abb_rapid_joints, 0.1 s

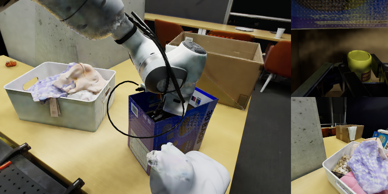R joints -16 48 -6 -86 23 133 79, 677 -224 75, 9 18 -98, 91 -42 0, 42. Camera 167 -445 558, 72 44 -53, 55 -83 5
MoveAbsJ [-16.2,48.2,-6.3,-85.8,22.8,132.7,78.9], vmax, fine, tool0;
g_MoveTo 41.8;

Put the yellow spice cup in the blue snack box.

MoveAbsJ [-16.1,48.2,-6.5,-85.9,22.9,132.7,79.1], vmax, fine, tool0;
g_MoveTo 7.3;
